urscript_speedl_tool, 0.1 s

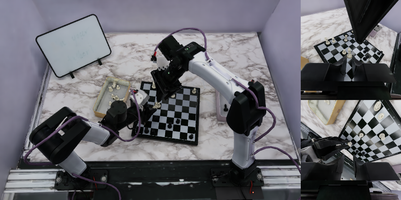R 50 797 455, -44 90 -4, 78 40 48, 33. L 16 862 438, 78 19 60, 63 -16 -76, 19. Camera 953, 1 88 48, 100 -1 0

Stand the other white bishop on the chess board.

speedl(in_tool([0.000, 0.000, 0.000, 0.00, 0.00, 0.00]), a=5) # right
rq_move(159) # right
speedl(in_tool([0.004, 0.001, 0.001, -0.02, 0.03, 0.04]), a=5) # left
rq_move(255) # left
